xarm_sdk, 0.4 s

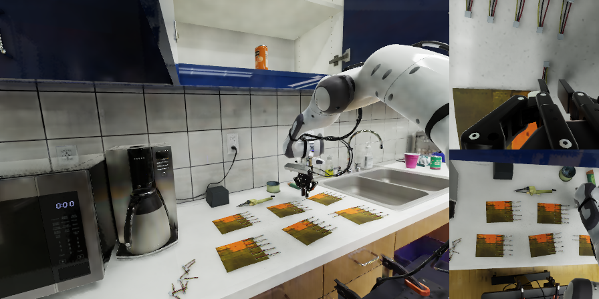R 650 -276 29, 1 1 -100, 99 15 1, 18. Camera -46 487 424, 91 -39 -13, -40 -91 -5
arm.set_servo_cartesian([650.1, -276.1, 29.2, 179.6, -0.2, 98.8])
arm.set_gripper_position(173)

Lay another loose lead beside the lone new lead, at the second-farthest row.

arm.set_servo_cartesian([623.1, -207.0, 45.9, 180.0, -0.1, 110.3])
arm.set_gripper_position(166)
